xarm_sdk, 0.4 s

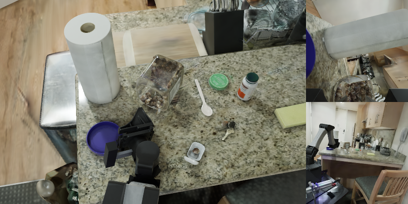R 493 279 92, 56 83 -4, 21 -10 97, 34. Camera 144 6 817, 47 30 -83, 55 -83 1
arm.set_servo_cartesian([492.8, 279.5, 91.6, 92.1, -13.4, 145.6])
arm.set_gripper_position(391)

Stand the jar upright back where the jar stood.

arm.set_servo_cartesian([495.9, 301.5, 113.3, 86.3, -3.2, 151.6])
arm.set_gripper_position(386)
